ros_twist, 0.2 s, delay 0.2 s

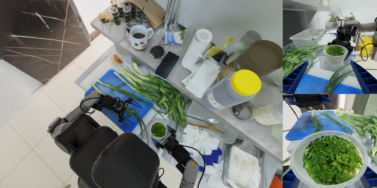R 253 -61 42, 17 94 -29, 98 -17 0, 97. L 234 101 140, 27 -96 -10, -96 -28 0, 101. Camera 139 -13 1014, 24 19 -95, 63 -78 0

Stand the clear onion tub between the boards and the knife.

right_twist: {linear: {x: 0.001, y: 0.002, z: -0.004}, angular: {x: 0.00, y: 0.00, z: 0.00}}
right_gripper: {position: 0.056}
left_twist: {linear: {x: 0.000, y: 0.001, z: 0.002}, angular: {x: 0.00, y: 0.00, z: 0.00}}
left_gripper: {position: 0.102}
